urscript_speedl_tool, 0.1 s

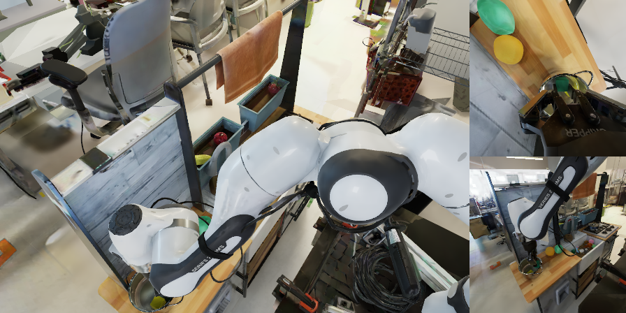R -200 868 320, 4 100 2, 35 0 -94, 29. Camera 933, 0 74 67, 100 0 0

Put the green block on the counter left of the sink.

speedl(in_tool([0.072, 0.013, -0.183, 0.00, 0.00, 0.00]), a=5)
rq_move(255)
